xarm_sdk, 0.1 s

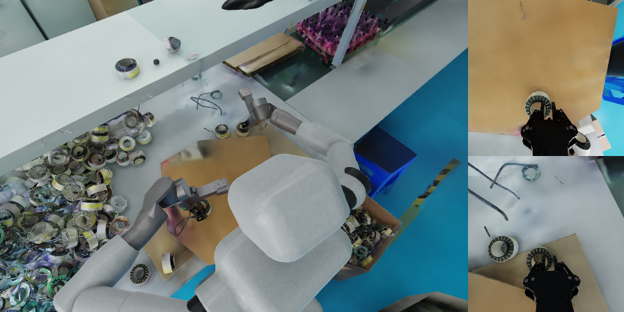R 546 -398 30, 42 -13 -90, -29 -96 0, 19. L 298 32 94, -8 -26 -96, -95 32 -1, 18. Camera -50 166 1032, 42 -34 -84, -63 -78 0
right.set_servo_cartesian([546.1, -398.1, 30.4, 179.9, -26.3, -17.1])
right.set_gripper_position(225)
left.set_servo_cartesian([297.6, 31.5, 93.6, -179.4, -15.6, -108.7])
left.set_gripper_position(216)

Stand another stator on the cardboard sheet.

right.set_servo_cartesian([546.0, -398.1, 30.4, 180.0, -26.3, -17.2])
right.set_gripper_position(0)
left.set_servo_cartesian([294.1, 28.9, 72.4, -179.9, -15.5, -108.9])
left.set_gripper_position(0)
